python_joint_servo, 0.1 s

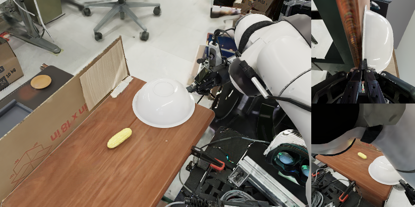R joints -32 81 -40 -70 97 56 119, 500 -315 5, 46 88 -10, 5 9 99, 2. Camera 151 407 790, 38 -56 -73, -83 -56 0
arm.servo_j([-0.560, 1.422, -0.690, -1.213, 1.699, 0.982, 2.080])
arm.gripper.move(0.002)

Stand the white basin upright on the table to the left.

arm.servo_j([-0.522, 1.367, -0.715, -1.284, 1.683, 0.983, 2.071])
arm.gripper.move(0.000)
